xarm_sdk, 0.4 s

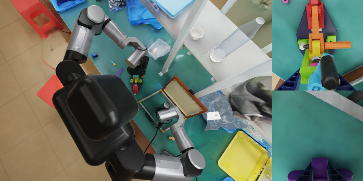R 309 -175 15, 1 0 -100, -50 86 0, 22. L 303 151 150, -1 1 -100, 74 -68 -1, 46. Camera 118 -109 1044, 13 19 -97, 81 -58 0
right.set_servo_cartesian([308.9, -175.0, 14.6, -179.9, 0.5, -149.8])
right.set_gripper_position(177)
left.set_servo_cartesian([303.1, 151.5, 150.2, -179.2, -0.3, 47.4])
left.set_gripper_position(378)

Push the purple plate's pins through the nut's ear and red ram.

right.set_servo_cartesian([309.0, -174.9, 14.7, -179.9, 0.5, -149.8])
right.set_gripper_position(0)
left.set_servo_cartesian([304.4, 150.2, 142.7, -179.5, -0.3, 47.5])
left.set_gripper_position(0)
